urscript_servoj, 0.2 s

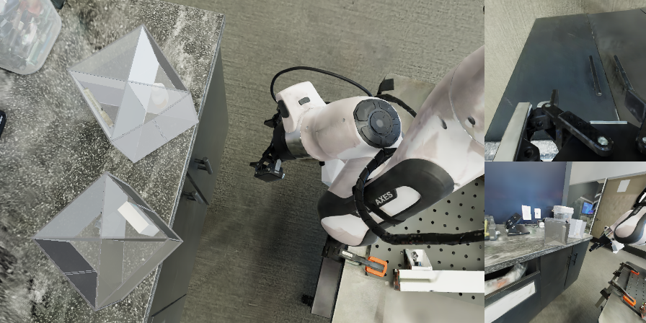R joints -9 31 11 -141 19 199 -19, 562 -17 336, 44 -1 -90, 3 100 0, 88. Camera 533 205 1208, 6 -20 -98, -96 -30 0
servoj([-0.1622, 0.5399, 0.1931, -2.4569, 0.3271, 3.4784, -0.3270])
rq_move(1)

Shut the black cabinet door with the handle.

halt
